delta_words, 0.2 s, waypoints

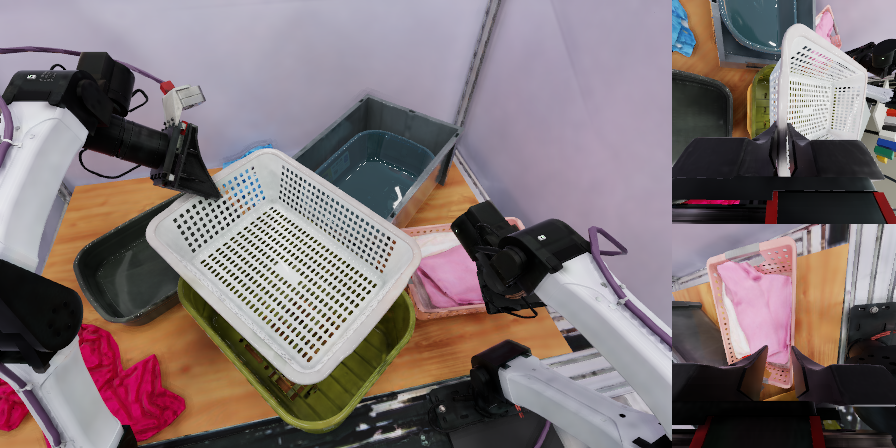R 284 574 333, 49 79 37, 11 37 -92, 38. L -205 422 429, 74 63 24, 64 -55 -53, 13. Camera 717, 0 76 65, 100 0 0

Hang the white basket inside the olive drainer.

R right 15 down 8 near 13 tipnear 3 cw 1 tipright 4 open 1 L right 7 up 4 near 15 tipnear 4 cw 2 tipright 3 close 13
